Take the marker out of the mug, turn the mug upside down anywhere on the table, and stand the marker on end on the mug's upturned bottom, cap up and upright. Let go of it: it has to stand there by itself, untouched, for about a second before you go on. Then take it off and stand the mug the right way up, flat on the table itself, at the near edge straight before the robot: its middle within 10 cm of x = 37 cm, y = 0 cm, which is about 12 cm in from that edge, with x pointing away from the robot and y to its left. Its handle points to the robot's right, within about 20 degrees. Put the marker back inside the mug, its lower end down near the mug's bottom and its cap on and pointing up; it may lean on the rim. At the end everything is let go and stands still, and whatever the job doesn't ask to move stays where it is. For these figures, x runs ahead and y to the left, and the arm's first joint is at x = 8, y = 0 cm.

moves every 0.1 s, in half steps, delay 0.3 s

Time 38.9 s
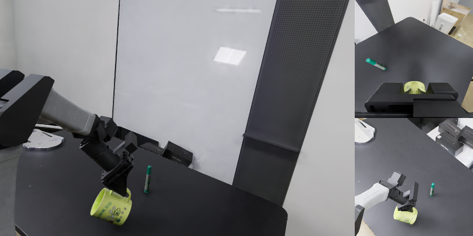C517 R475610397574565515521499402015

R539410520540508436490
R529432508530508451490
R517452495520508467490
R511466486512506478490
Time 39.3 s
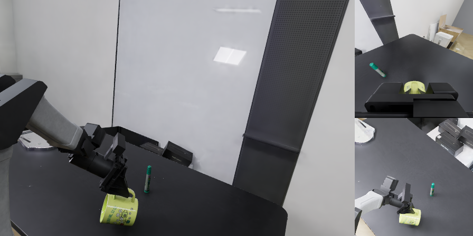C517 R478610396587544522525500403015

R507474483509506485490
R507472487508506487490
R508472500512506488490
R509474506514506488490
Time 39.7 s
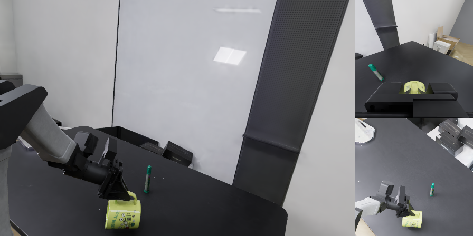C517 R478613393590537523526496403015

R509478508514506488490
R507484507512506490490
R507488507512506490490
R507494505510504492490
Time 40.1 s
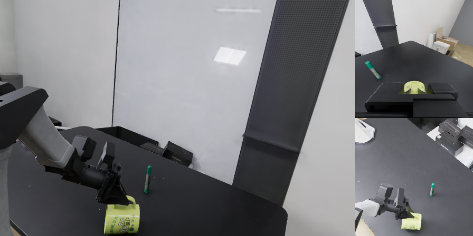C517 R478613392591535523525497403015

R506500503507504493490
R506502503505502495490
R504502503
hold
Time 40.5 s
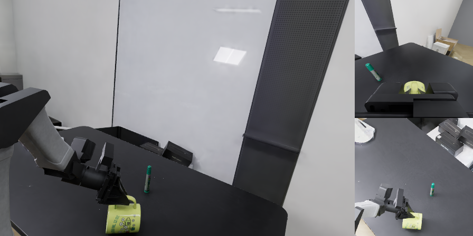C517 R479614392592532522524500403015

hold
hold
hold
R500500500500500500524
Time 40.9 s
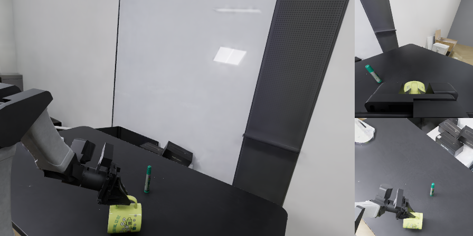C517 R479614393593530522523500403014

R500500500500500500524
R498498500497500516523
R498494500494500529500
R496488501492498543500
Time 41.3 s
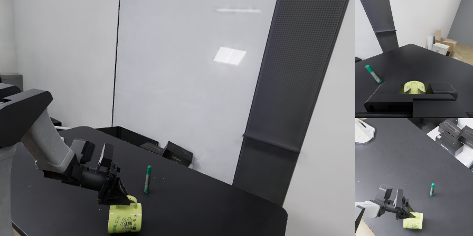C517 R479614393593530522523500403036

R495476503493500550500
R490480498492498553500
R483492493487498557500
R479502484485496558500
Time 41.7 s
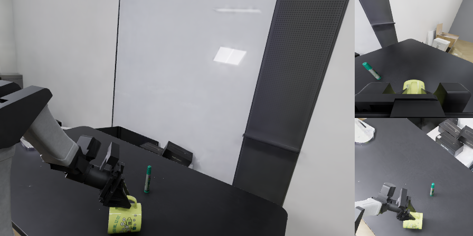C517 R480613394587544521523500403039

R479504484485496558500
R476506485485496560500
R476508487483496560500
R474510489483496560500
